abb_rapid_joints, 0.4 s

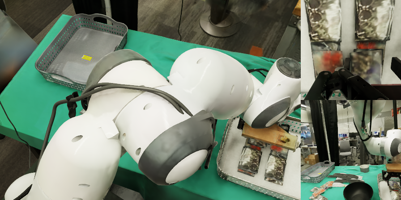R joints -21 28 0 -112 -3 142 -34, 583 -237 56, 2 -6 -100, -24 97 -6, 65. Camera 10 -227 961, 45 32 -83, 58 -82 0
MoveAbsJ [-21.5,28.1,0.0,-111.9,-2.9,141.7,-33.9], vmax, fine, tool0;
g_MoveTo 65.1;

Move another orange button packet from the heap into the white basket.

MoveAbsJ [-19.9,15.1,1.6,-116.1,-2.6,132.4,-30.8], vmax, fine, tool0;
g_MoveTo 70.1;
